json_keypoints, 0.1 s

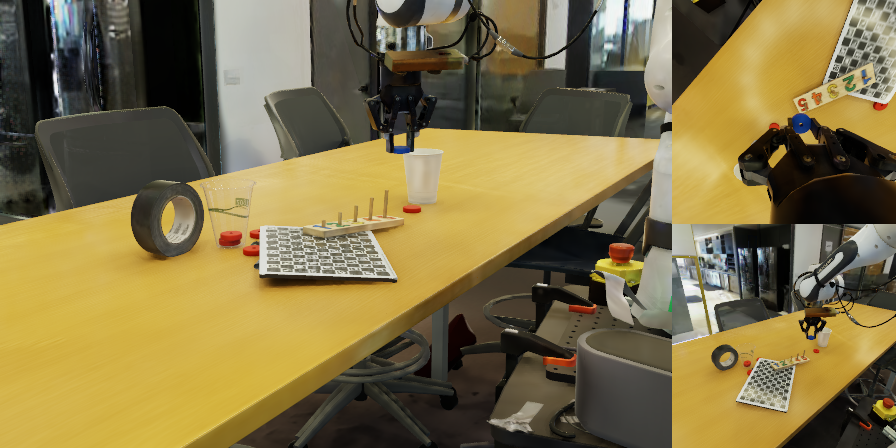R 509 -214 150, 1 -4 -100, 71 70 -2, 37. Camera -34 1153 349, 43 -87 -23, -90 -44 -2
{"arm": {"points": [507.8, -209.4, 269.5, 489.2, -233.8, 150.1, 529.5, -194.0, 149.1]}}

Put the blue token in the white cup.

{"arm": {"points": [523.4, -261.6, 266.5, 516.0, -269.2, 146.6, 530.4, -255.4, 146.5]}}
